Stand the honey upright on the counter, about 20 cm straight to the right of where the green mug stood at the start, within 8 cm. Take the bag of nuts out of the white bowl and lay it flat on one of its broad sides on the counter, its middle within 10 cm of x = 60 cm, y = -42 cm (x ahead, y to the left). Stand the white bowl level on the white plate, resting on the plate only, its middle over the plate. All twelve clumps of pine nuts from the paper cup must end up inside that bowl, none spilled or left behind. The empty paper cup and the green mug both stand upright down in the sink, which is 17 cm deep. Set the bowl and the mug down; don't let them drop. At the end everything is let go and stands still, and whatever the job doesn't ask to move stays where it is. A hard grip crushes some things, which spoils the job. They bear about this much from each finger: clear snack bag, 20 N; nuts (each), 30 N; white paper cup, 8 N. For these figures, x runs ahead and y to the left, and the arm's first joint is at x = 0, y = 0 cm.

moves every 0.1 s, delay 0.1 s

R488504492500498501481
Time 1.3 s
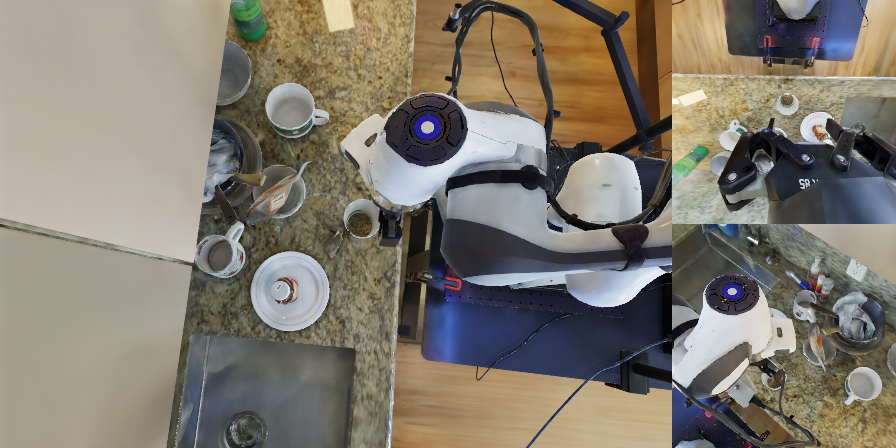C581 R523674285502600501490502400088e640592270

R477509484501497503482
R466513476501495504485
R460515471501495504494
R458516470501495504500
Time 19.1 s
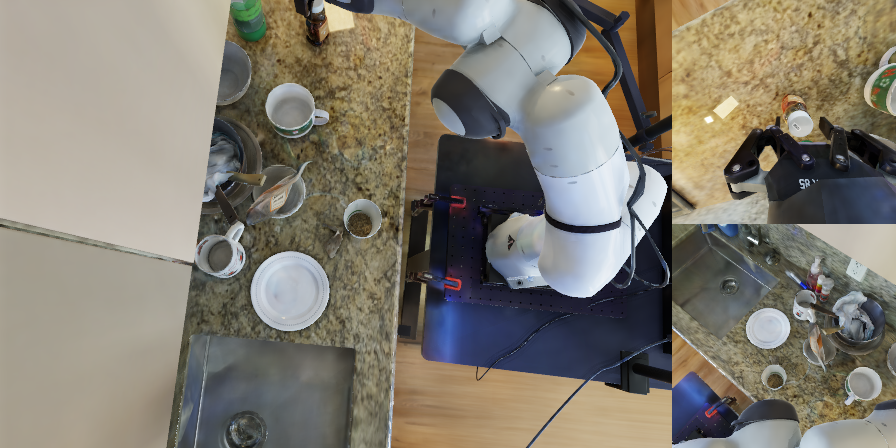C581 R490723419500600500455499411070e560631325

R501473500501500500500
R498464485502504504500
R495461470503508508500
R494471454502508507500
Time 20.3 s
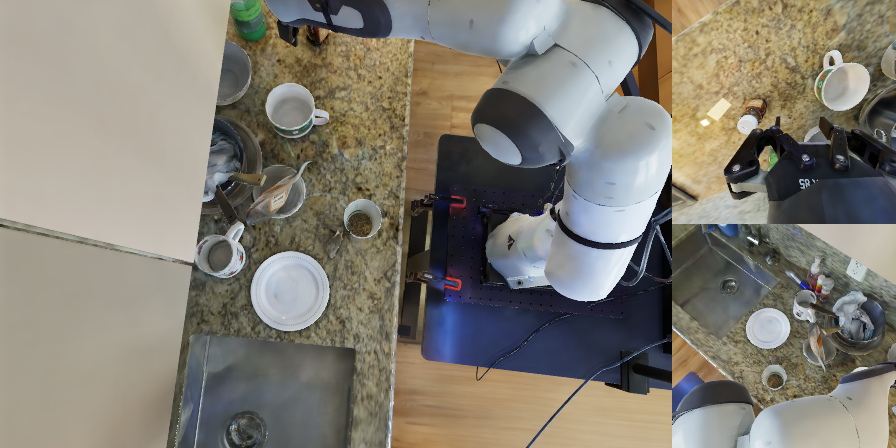C581 R483710391493600498448495415070e566610308

R494511460500494500500
R496510468501494499500
R498507480502495500500
R500508487503495499500
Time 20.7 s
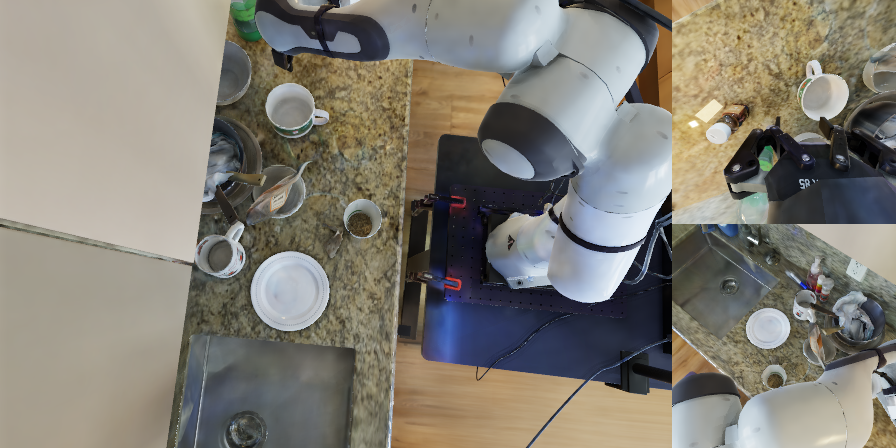C581 R480713379495600495452494412070e566608304

R500509491504494499500
R500510492504494499500
R499511493504493499500
R499510494504493499500
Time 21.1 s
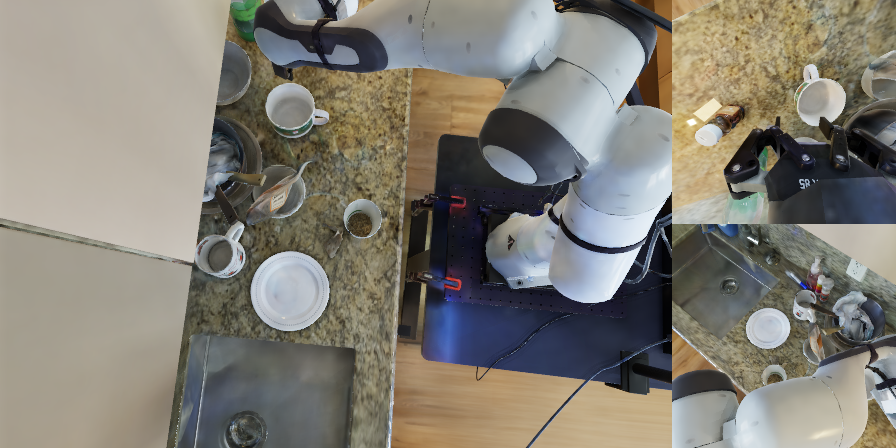C581 R480715375498600496456496410070e565608303

R499510495503493499500
R498510496503493499500
R498510497503493500500
R498509499503494500500
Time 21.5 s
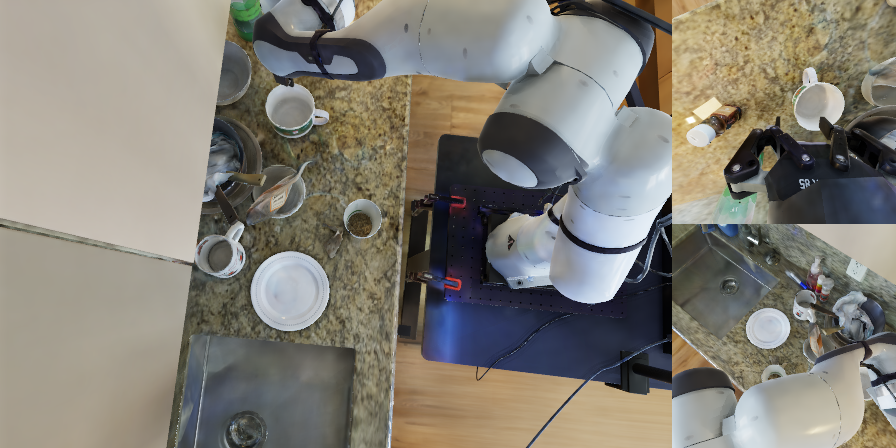C581 R480717373500600497459497409070e565608302

R497508501503496501500
R497506503503496501500
R497506503503497501500
R498506503503497501500
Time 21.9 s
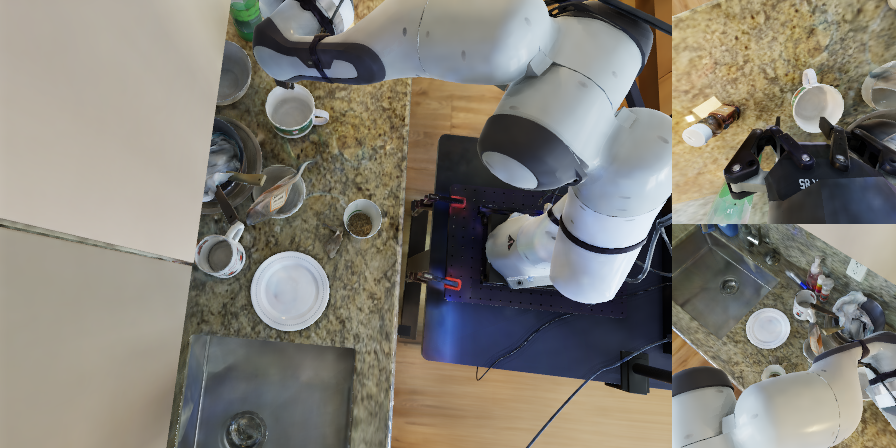C581 R480718372501600498461498408070e564608302

R497505503502497501500
R498505502502497501500
R498503502
R499502501
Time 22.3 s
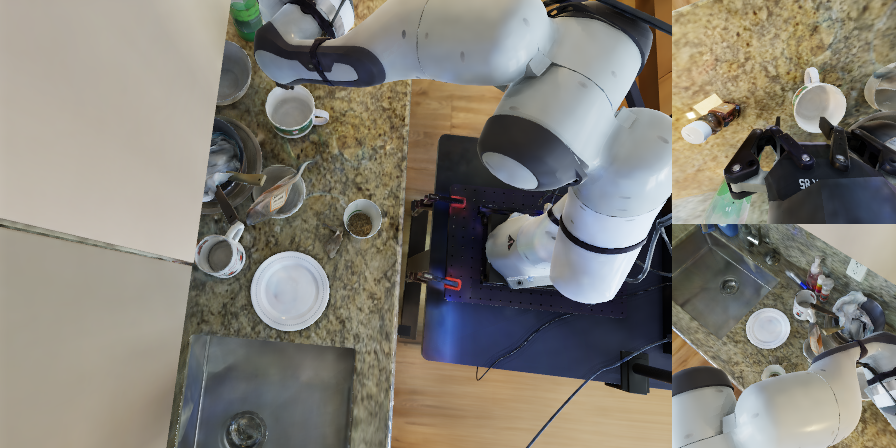C581 R479718373500600500463500407070e564608302

hold
hold
hold
hold
R500515501500501500475
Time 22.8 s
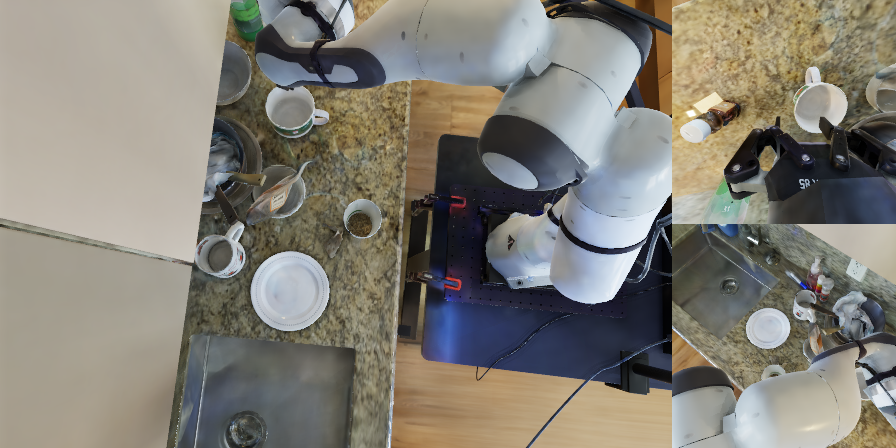C581 R479719373500600500464500407070e564608302

R499527501500501500475
R499530501499501500478
R499532501499501500488
R498528501
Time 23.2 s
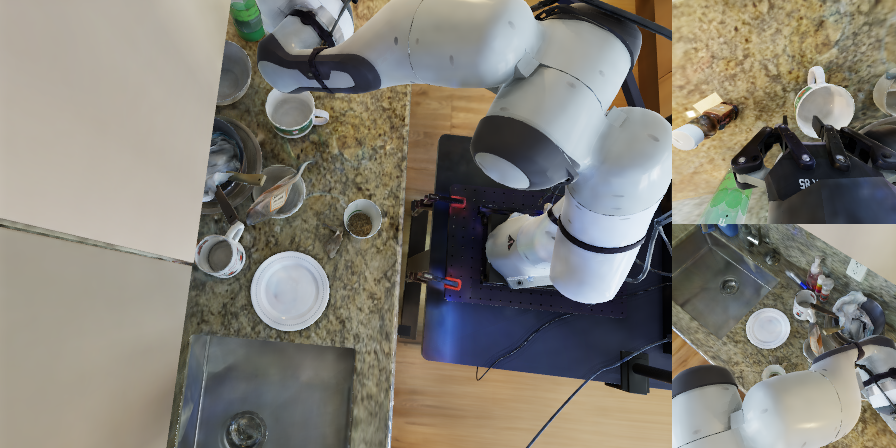C581 R479725373500600501464501407046e562610303

R498523500
R498518500
R498514499
R498511499
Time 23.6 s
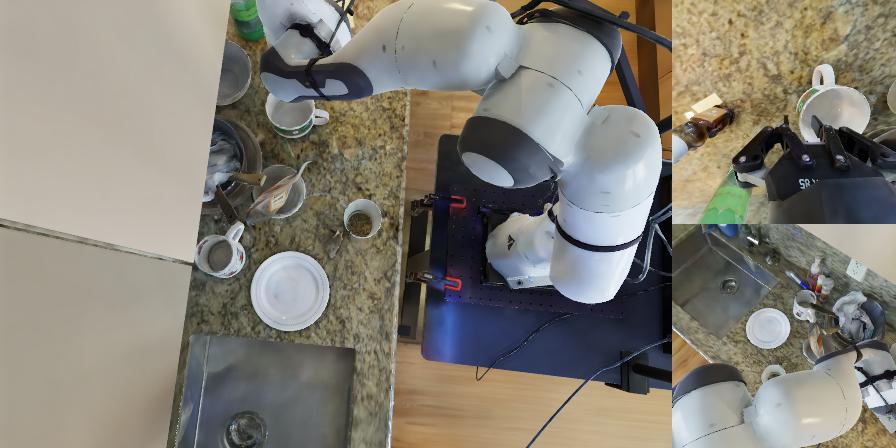C581 R479733373501600501464502407045e560613304

R498510499
R498510498
R498510498
R498509498
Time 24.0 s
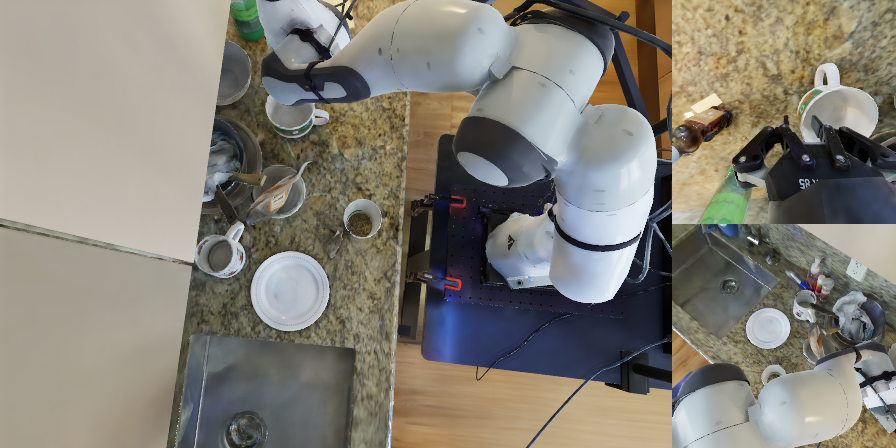C581 R479736373501600502464502407045e559614305

R498506498
R498504498498501502500
R498501498498501502500
R498500498498501502500
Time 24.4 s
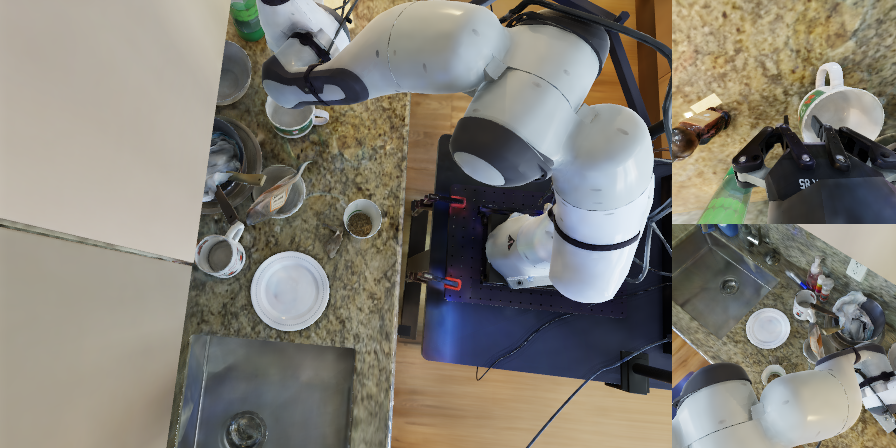C581 R479738373501600502464502407045e558615305

R498500498498501502500
R498500498497501502500
R499500498498501501500
hold
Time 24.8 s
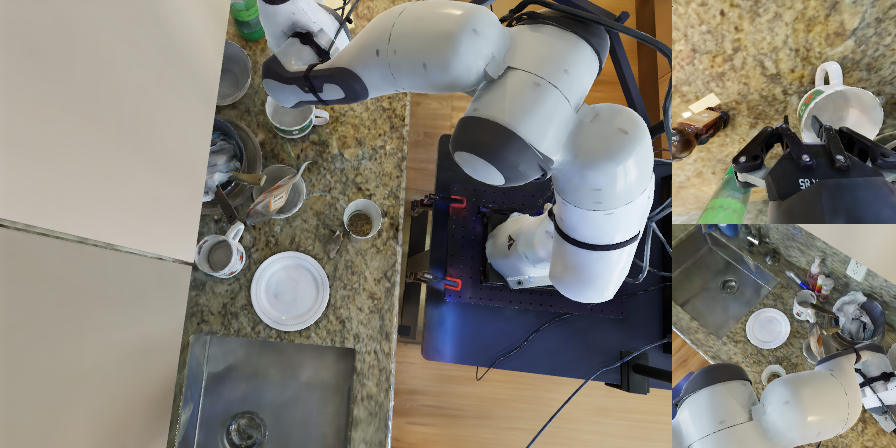C581 R479738373500600501464501407045e558615305

hold
R499500499499501500460
R499500499499500500460
R500500500500500500460
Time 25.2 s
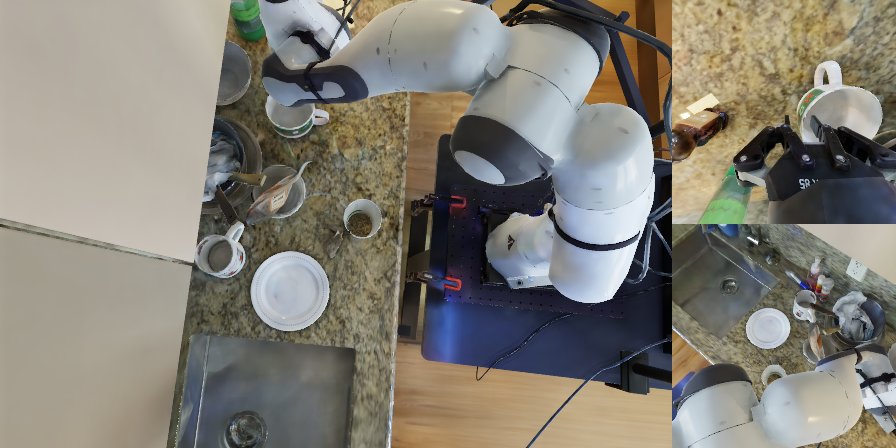C581 R479738373500600500463500407037e558615305

R500500500500500500467
R500500500500500500476
R500500500500500500486
R500500500500500500495
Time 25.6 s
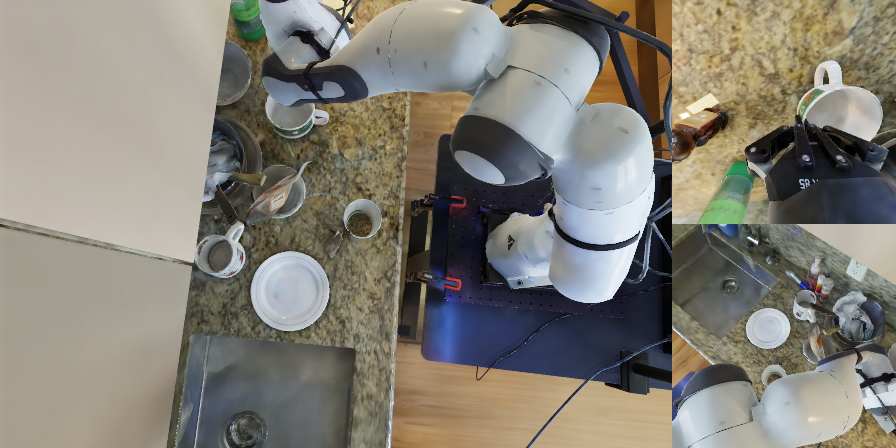C581 R479738373500600500463500407005e558615305

R500500500500500499495
R500500500500500499495
hold
hold
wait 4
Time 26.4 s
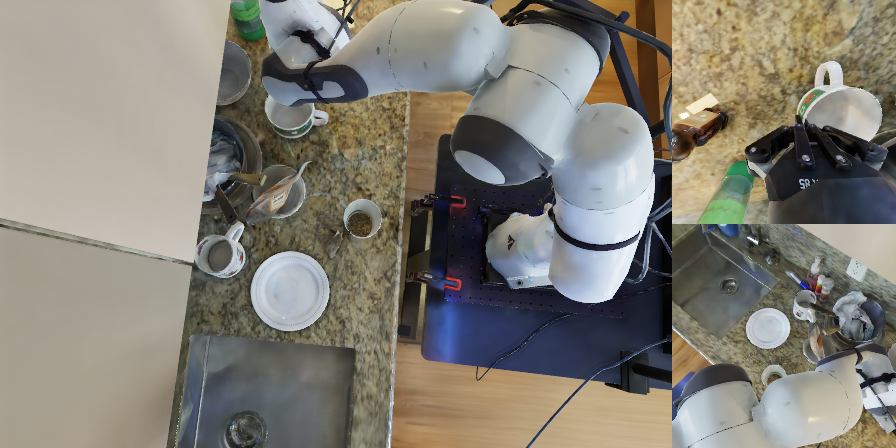C581 R479738373500600500464500407005e558615305

hold
hold
hold
R501486500500502500495
R502471500500503500495
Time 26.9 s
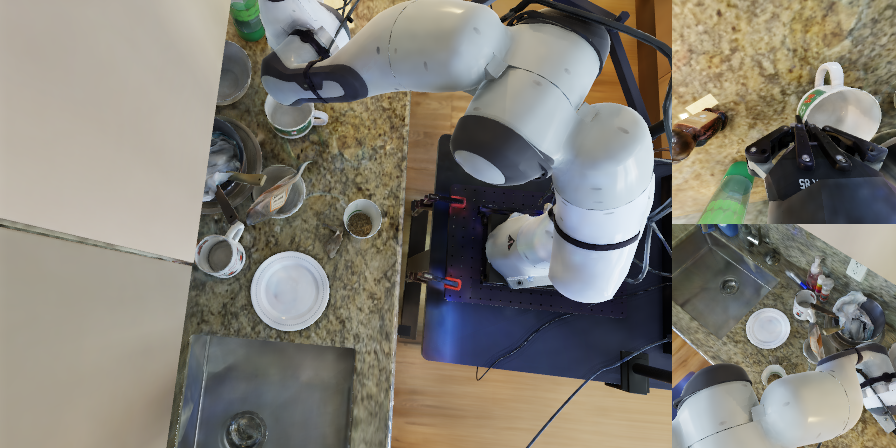C581 R479737373500600499464499407004e559615305

R509453491500506500496
R518437482500508500496
R528429469500508501496
R536428458500507501496
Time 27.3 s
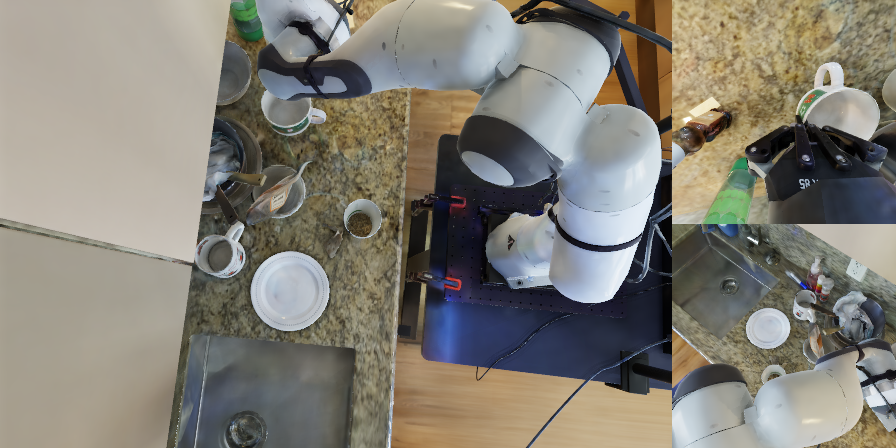C581 R479730371500600499459499409004e561611303

R534447463500505501496
R539453455500504501496
R543456450500504500496
R542460447500504500496
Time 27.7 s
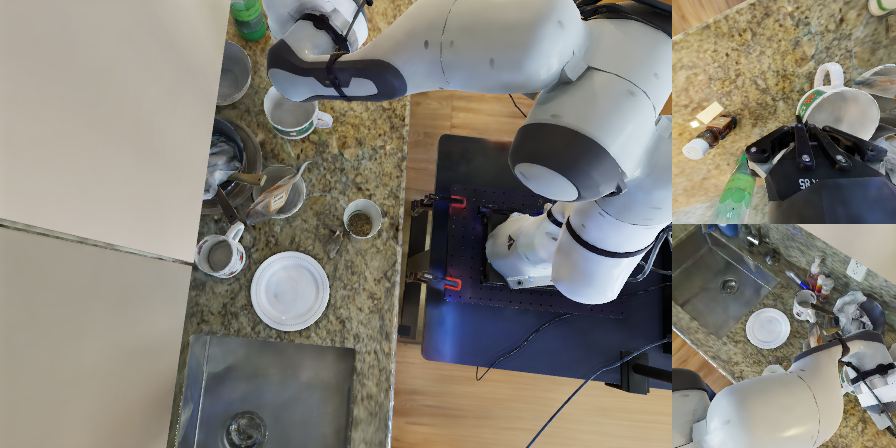C581 R484715362500600499455499411004e572601296

R540461446500503501496
R537464449500503502496
R535468450500502502496
R532471450
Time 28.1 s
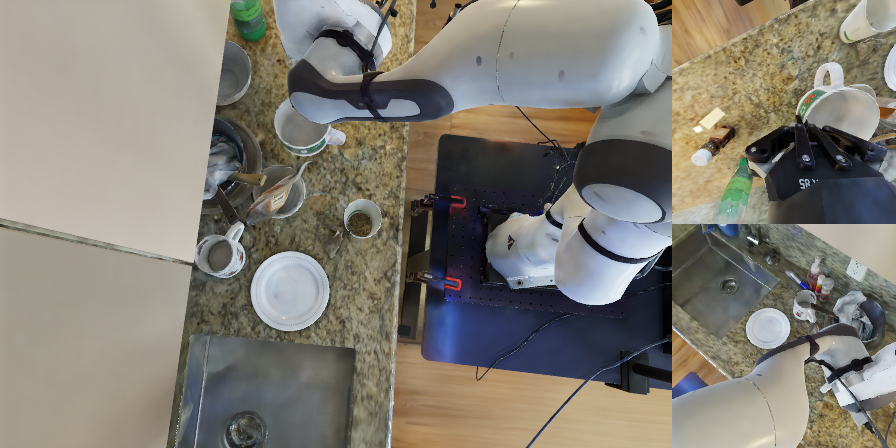C581 R492707348501600499453499412004e583594289

R529473449500502502496
R526476447500502502496
R523478446500502502496
R521480446
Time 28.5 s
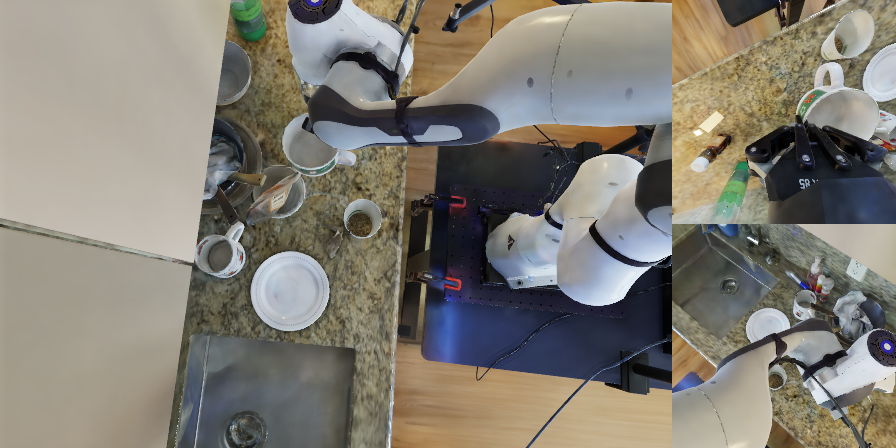C581 R496702335501600498451499413004e593590284

R518483447500502502496
R515486447500502502496
R513488448500502502496
R510491449500502502496
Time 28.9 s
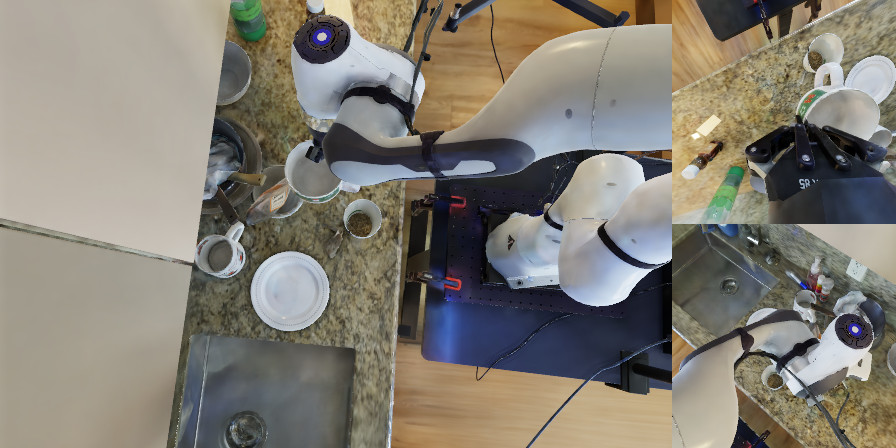C581 R498699319501600498450498413004e600588280

R507492449500502503496
R505494450500502503496
R501496450500503503496
R498498451500503504496
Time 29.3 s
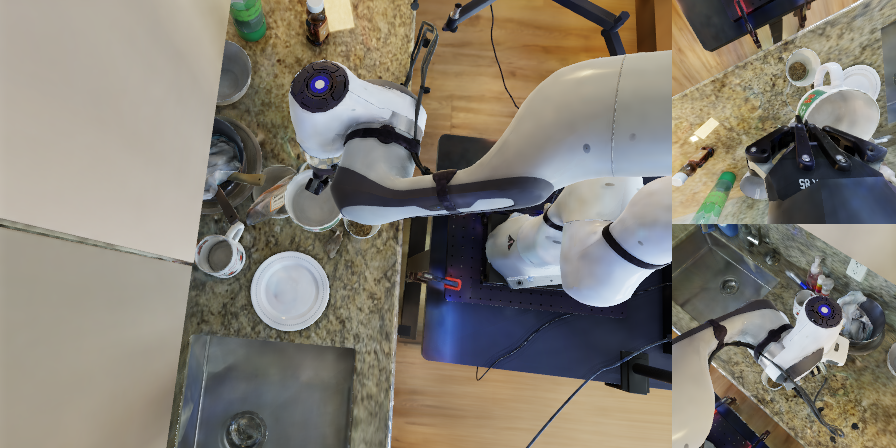C581 R498700304502600498450499414004e603587277

R496499451500503504496
R493501452499503505496
R491503452499503505496
R489504453498504505496
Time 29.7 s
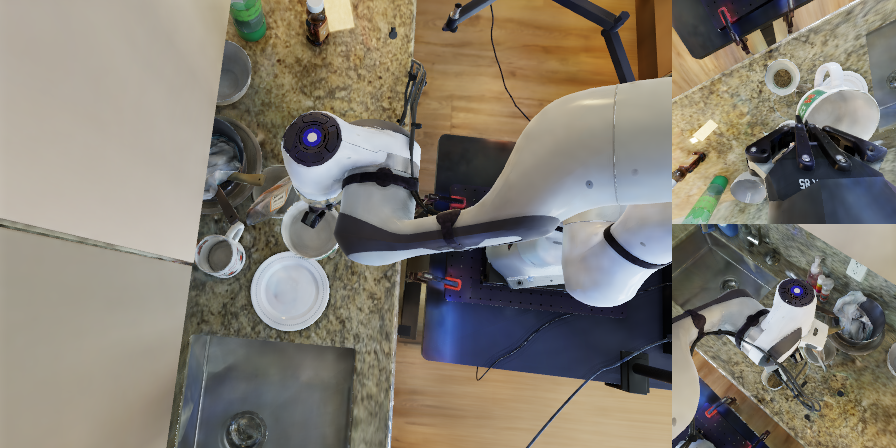C581 R496701290503600499449501414004e603587275

R487507453498504504496
R485509453498504504496
R484511454498504504496
R482511455497504504496
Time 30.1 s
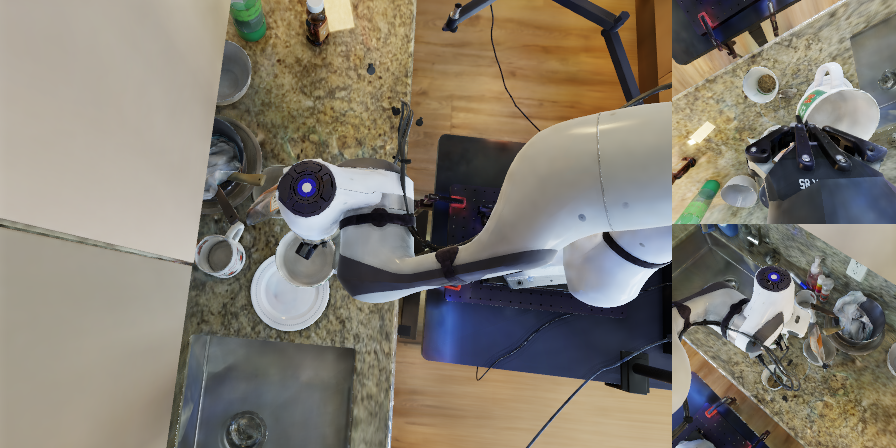C581 R493704276502600500447500415004e600588274

R481510455497504504496
R479509455497504503496
R478510454497505503496
R477510454497505503496
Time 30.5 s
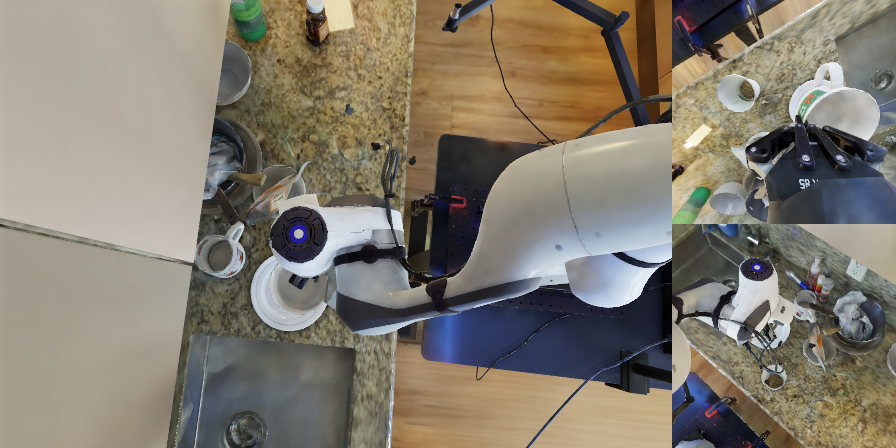C581 R490709263501600499445500416004e595589272

R477511454498505503496
R478512455498505503496
R478512456498505503496
R478513457499505504496
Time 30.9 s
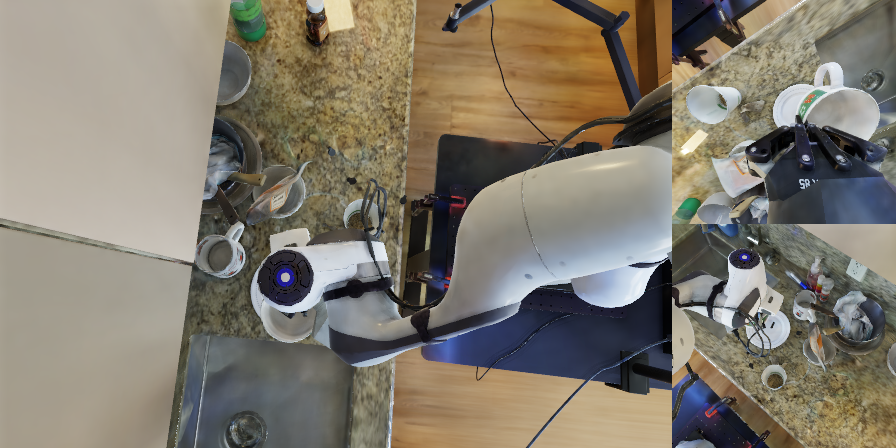C581 R485714250501600498442499418004e587591271

R478514457499505504496
R479514458500505504496
R479516458500505503496
R479517459500506503496
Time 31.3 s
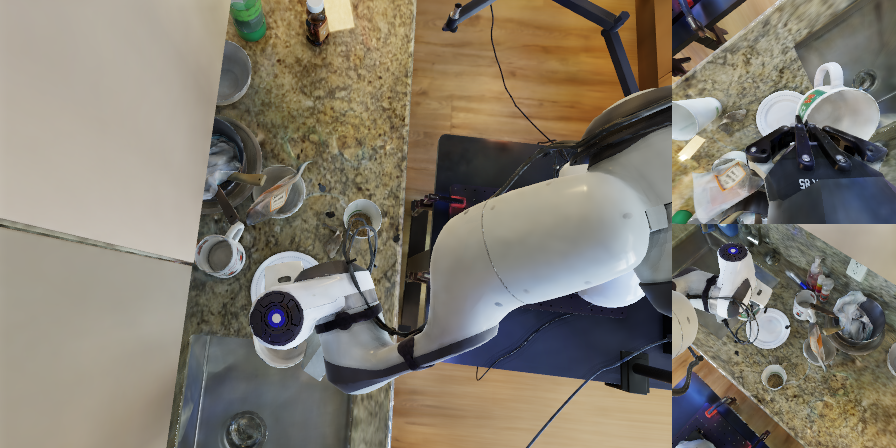C581 R481720237500600497439498421004e579594268

R479518459499506503496
R480520459499507503496
R481522460499507504496
R481523461499508504496
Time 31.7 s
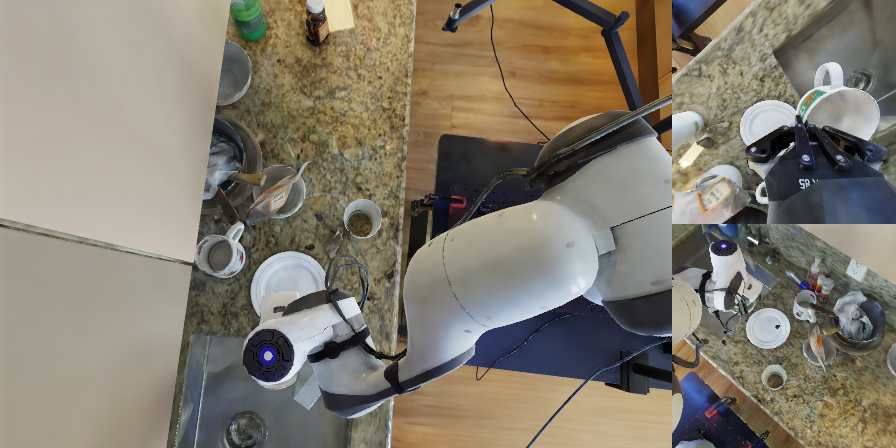C581 R478727224500600497434498424004e571598264

R482526463500509504496
R482528465500510503496
R482529467500510503496
R482532471500511504496
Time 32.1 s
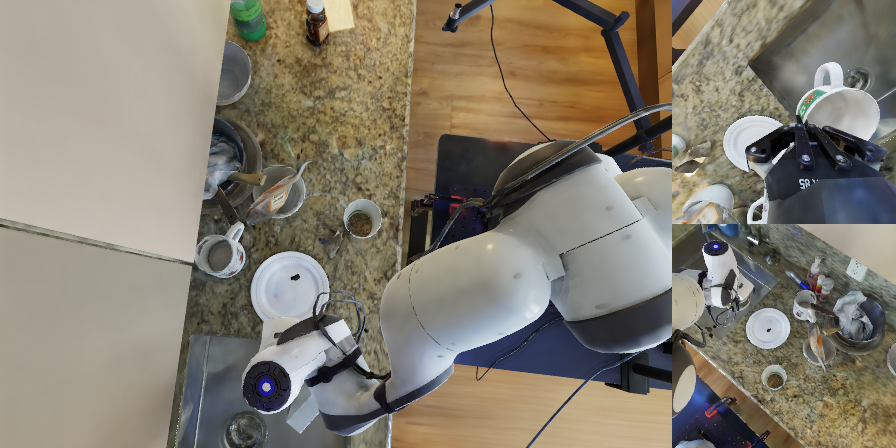C581 R476737213500600497428498430004e563605260

R482535474500512504496
R484536476500512504496
R485538480500513504496
R485539483500513504496
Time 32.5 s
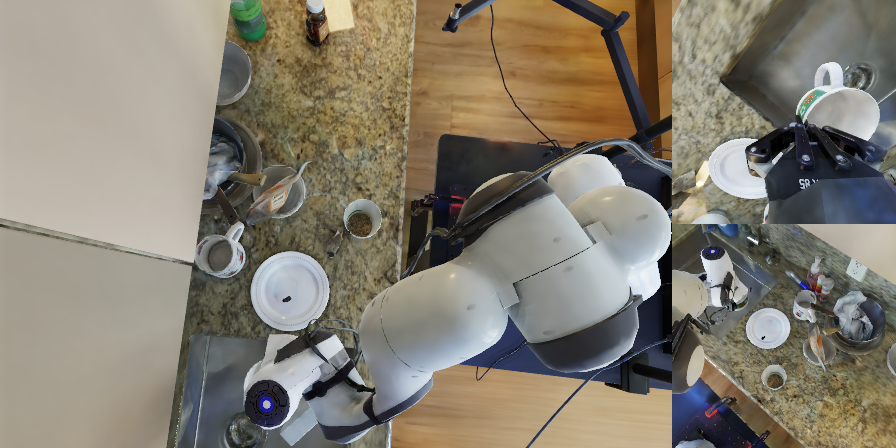C581 R474749205500600497421498439004e555613254

R486540485500514504496
R486540489500514504496
R487538491499513504496
R487525494499510504496
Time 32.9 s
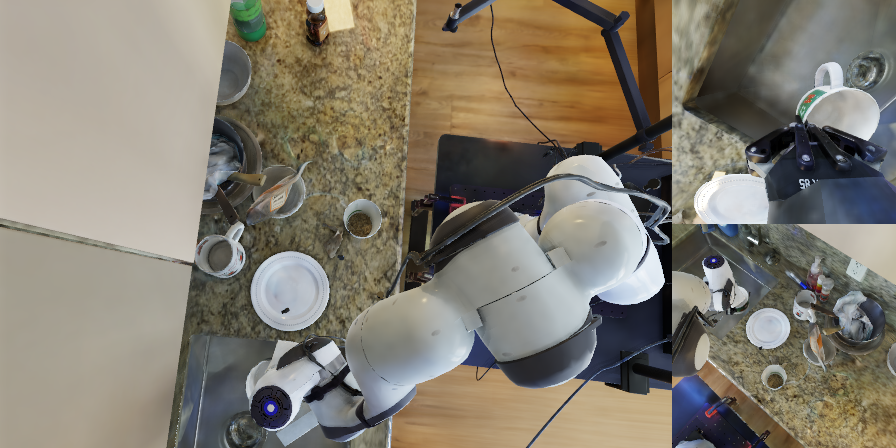C581 R473763202499600498413498450004e550621248

R488520495499507504496
R489515496499506504496
R490513497499505504496
R491511497499504504496
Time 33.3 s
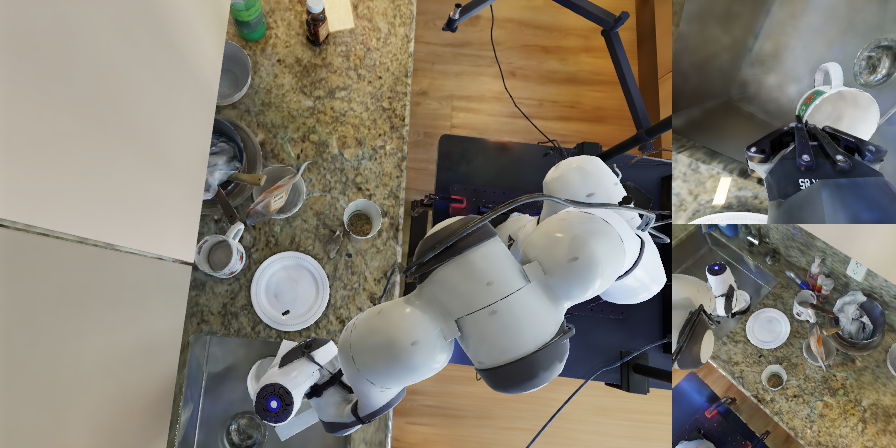C581 R472773201499600498410498456004e546628246

R491508497499503504496
R492505497499502504496
R492503497499502503496
R492502497499502503496
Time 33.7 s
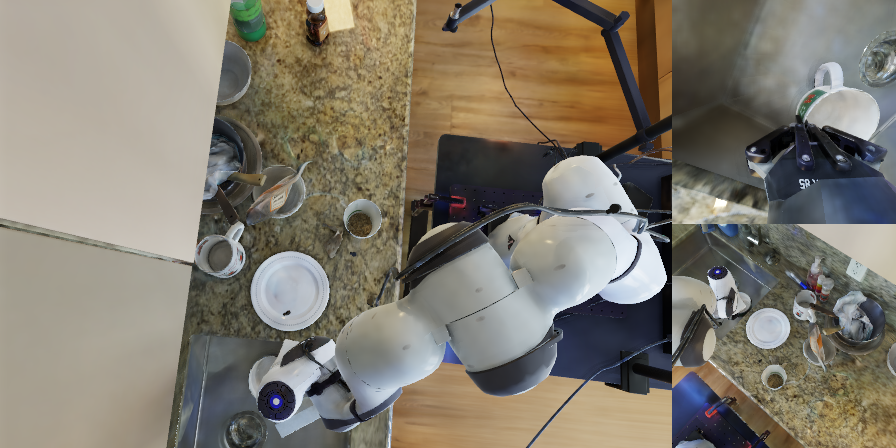C581 R472778201498600499409498458004e545631244

R492502497499503503496
R492502498499503504496
R492500498499502504496
R493497498499502503496
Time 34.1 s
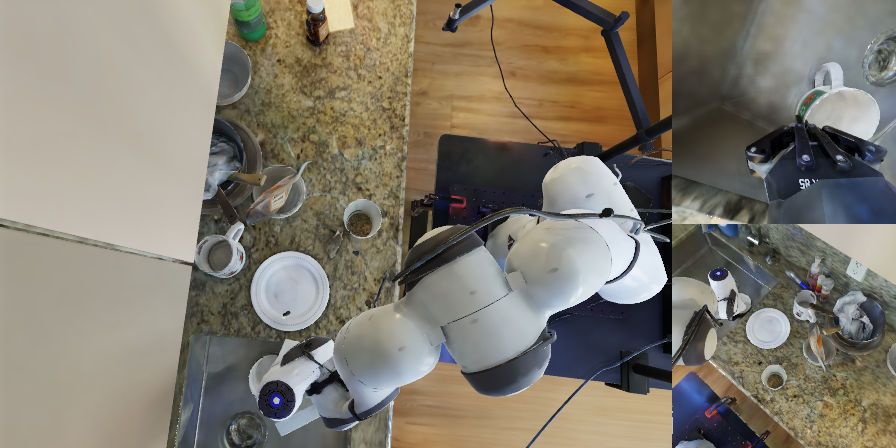C581 R472780201498600499409498459004e544633244

R494497498499502503496
R495497499499502503496
R495497499499501503496
R495497499
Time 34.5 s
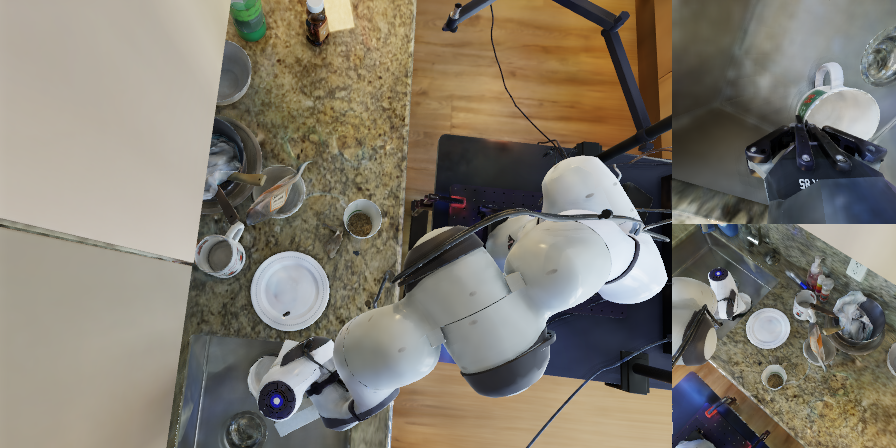C581 R471780200497600499409497459004e544634243

R497496499
R498496499
R500496500
R501496500
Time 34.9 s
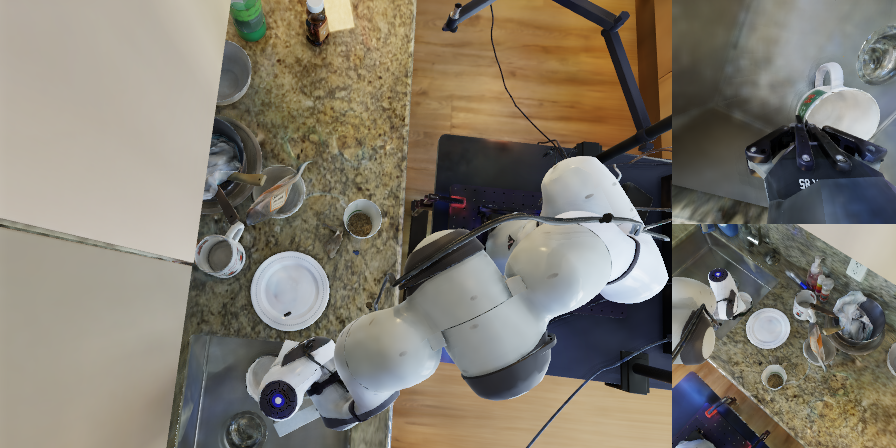C581 R470780200495600498408495460004e544634242

R501496501
R502497502
R502497502
R502497501
R502497501
R502497501
R502497501
R502498501
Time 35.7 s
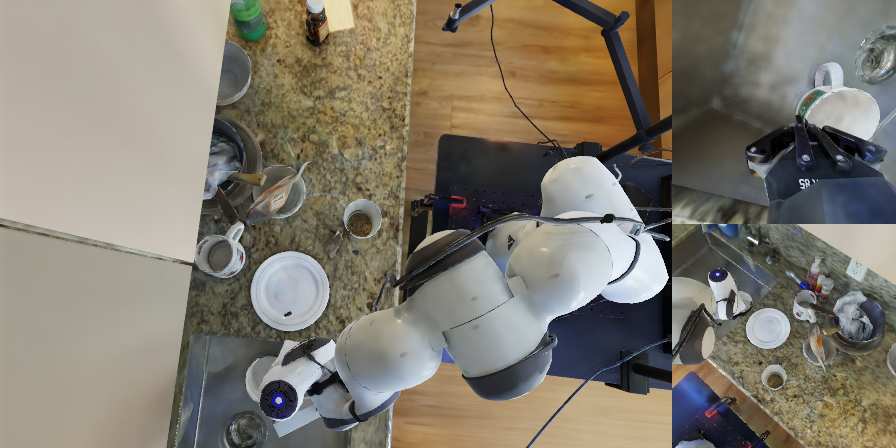C581 R470780200495600498408494460004e544634242

R501498501
hold
hold
R500501500500500499538
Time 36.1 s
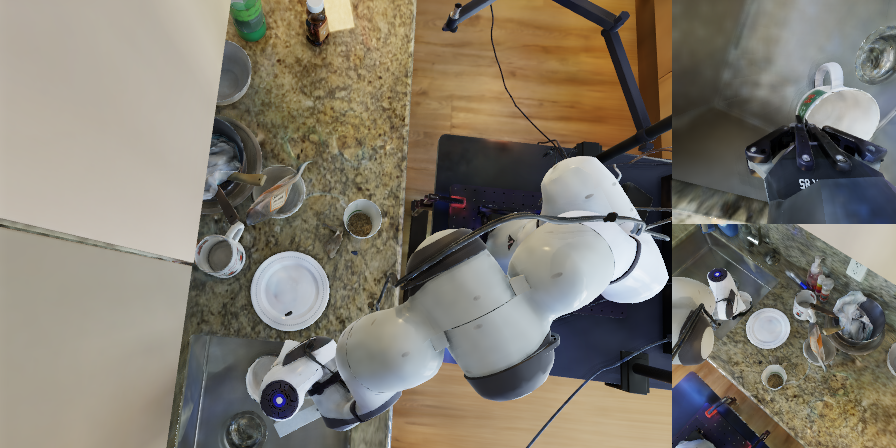C581 R470779200495600498408494460004e545633242

R500501500500500499538
R500501500500500499536
R501503500500500499527
R502505501501500499519
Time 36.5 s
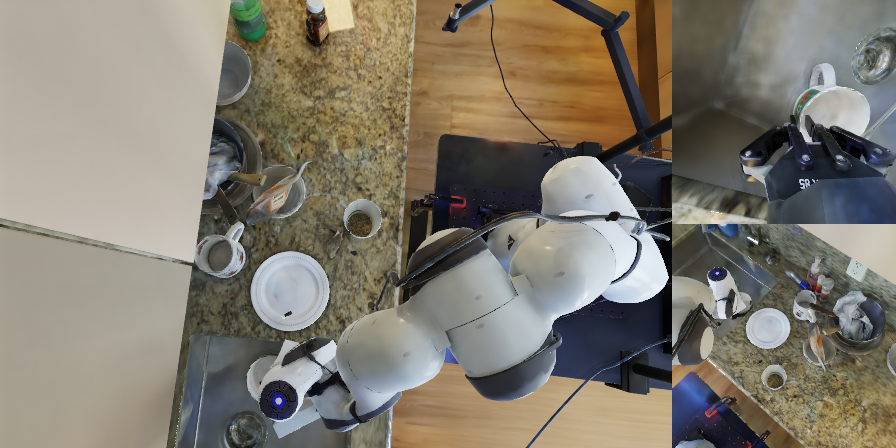C581 R469778200494600497408494460027e545632243

R503506501501500499510
R502505501
R502505501
R501504500
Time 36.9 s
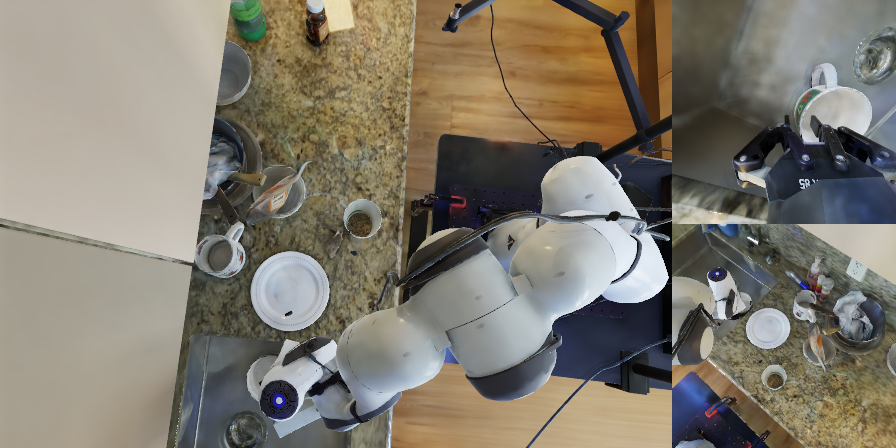C581 R470778200495600498408494460042e545632243

R500504500
R499503500
R498502499
R498501499
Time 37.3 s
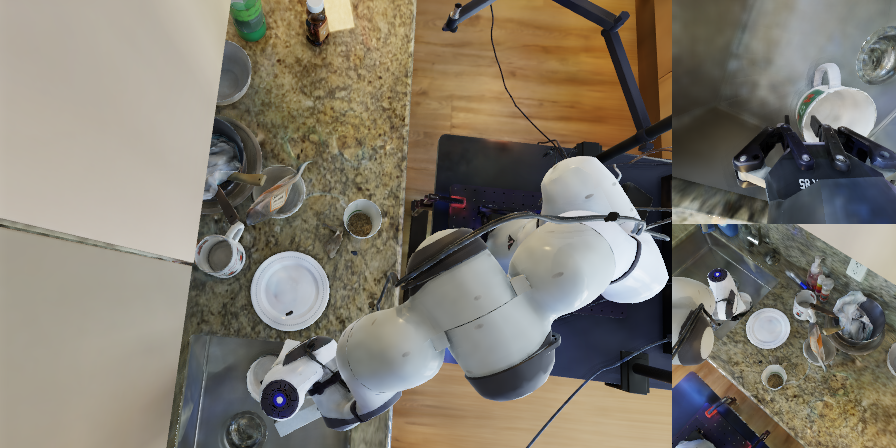C581 R471779200495600498408495460042e545633242

R497500499
R497500499
R497500499
R498500499
hold
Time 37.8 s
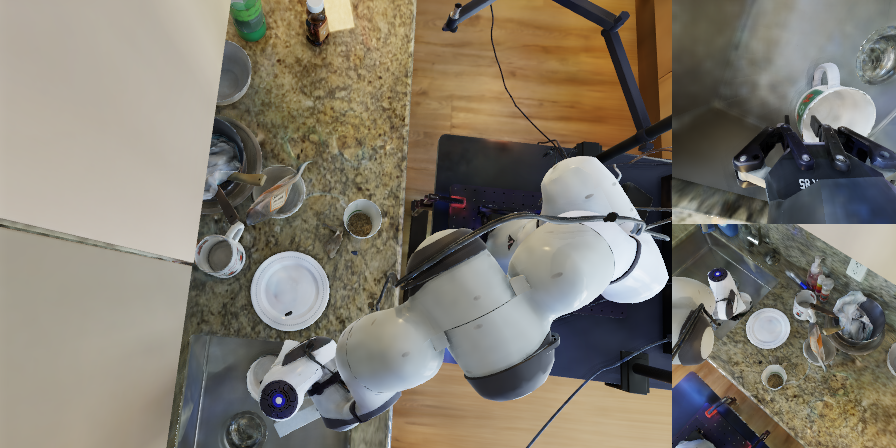C581 R470779200495600498408495460042e545633242

hold
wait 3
R500484501
R500468500
R502445505496505501500
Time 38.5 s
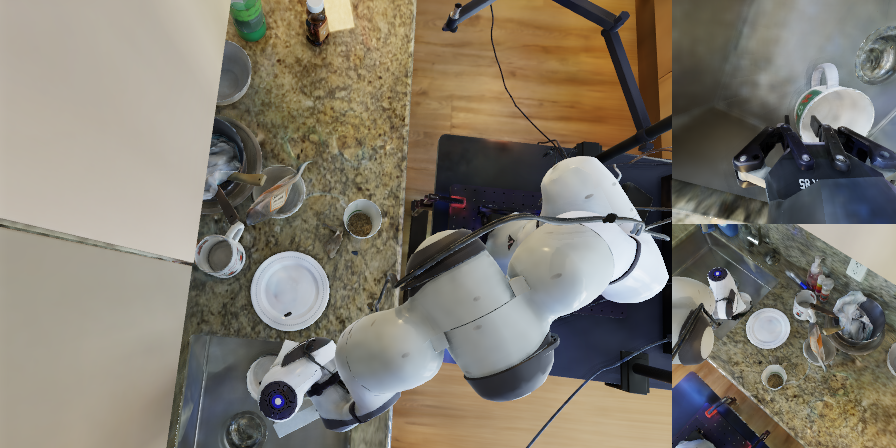C581 R469779200495600498408495460042e545632243

R504426510491510501500
R511419526488515501500
R519418540486518501500
R522441536489513501500
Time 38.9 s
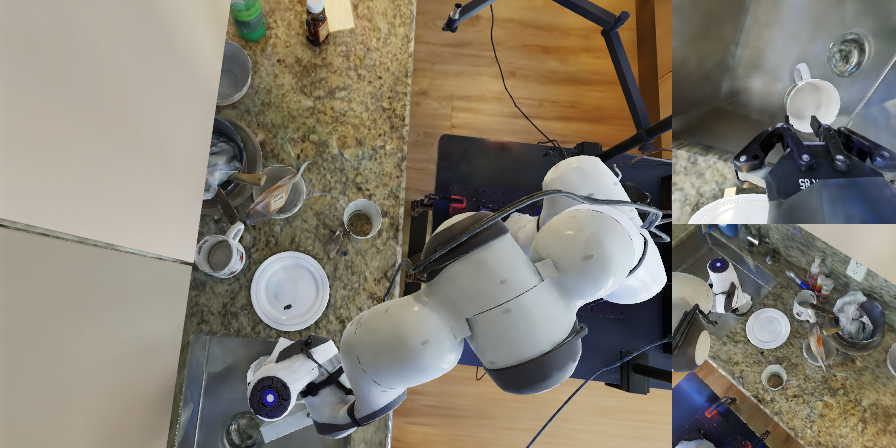C581 R466762202492599492405490470042e549623248

R524448542490513502500
R525451546490514504500
R526450554489516505500
R526447563490517507500
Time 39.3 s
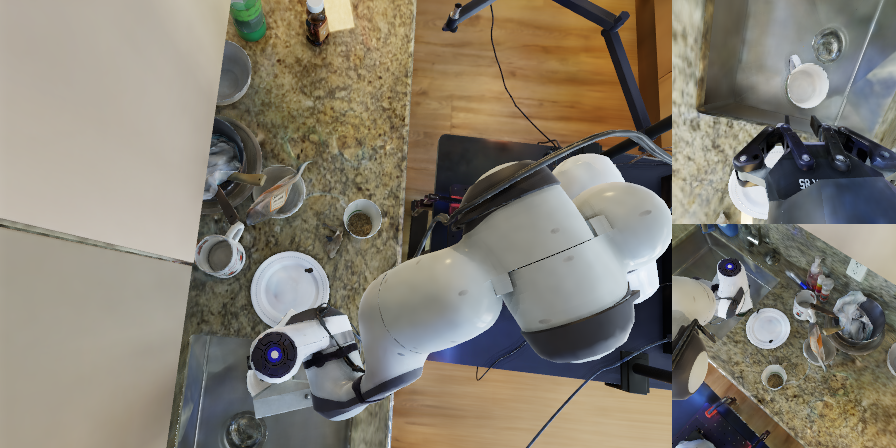C581 R468747214490598483402487487042e557609258

R526452562492516507500
R526458557495514508500
R526464550496512507500
R524469546498512508500
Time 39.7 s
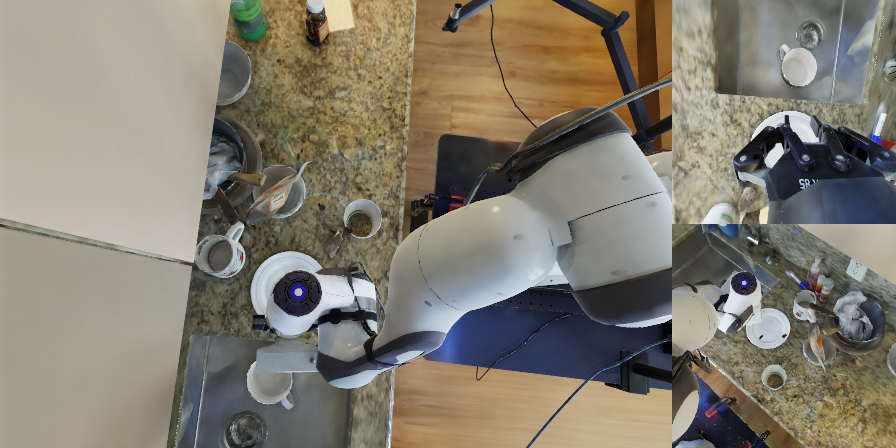C581 R472735230482596477402483505042e568600268

R522471547498512508500
R521473548499512508500
R520474550500512509500
R519474552501512509500
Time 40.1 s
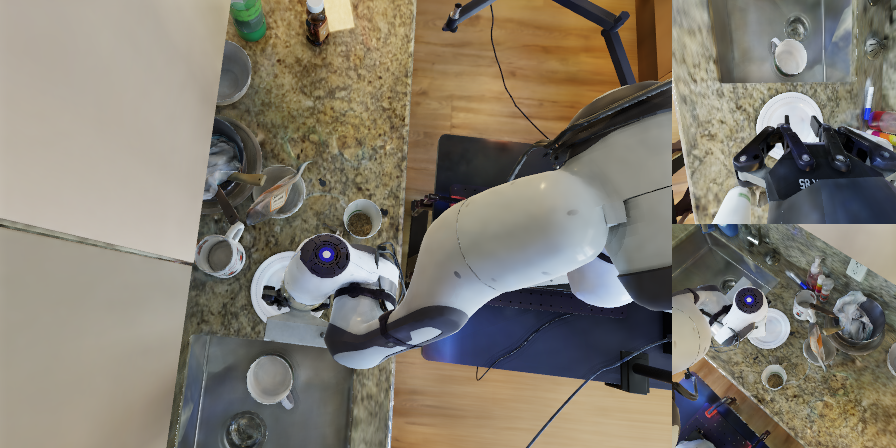C581 R475728242474594476404478518042e577594271

R518475552501512509500
R517476553501512509500
R516476554501512509500
R515477554502512509500
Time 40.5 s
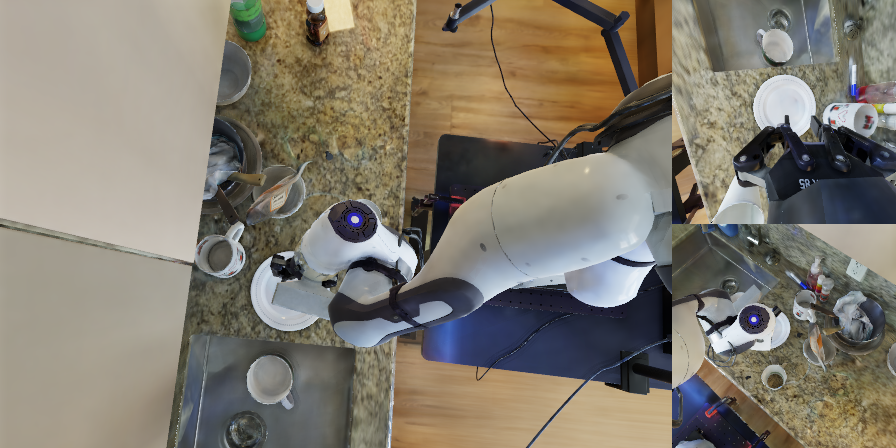C581 R477722256466591478409473530042e586591272

R514477555502512509500
R514478556503513508500
R513479555503513508500
R513480556503513508500
